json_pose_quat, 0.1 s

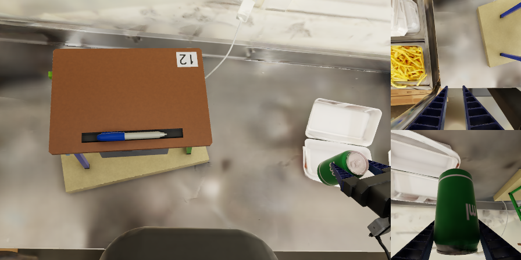R 310 -433 217, 64 18 -75, -26 97 1, 66. L 299 387 308, 17 1 -99, 0 -100 -1, 27. Camera 142 10 878, 32 -13 -94, 1 -99 14
{"right": {"position": [0.310, -0.433, 0.217], "rotation": [0.350, -0.121, 0.928, 0.051], "gripper": 0.066}, "left": {"position": [0.299, 0.387, 0.308], "rotation": [0.005, -0.996, 0.002, -0.085], "gripper": 0.027}}

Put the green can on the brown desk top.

{"right": {"position": [0.341, -0.399, 0.254], "rotation": [0.354, -0.159, 0.920, 0.060], "gripper": 0.025}, "left": {"gripper": 0.028}}
